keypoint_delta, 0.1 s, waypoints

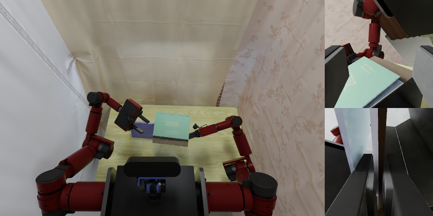R 122 914 400, -95 16 -25, 5 92 38, 4. L -108 842 429, 80 10 -59, -51 64 -58, 54. Camera 1229, -1 84 54, 100 1 0

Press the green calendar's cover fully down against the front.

R501503506500504503500496499 L500501500498502497502496502
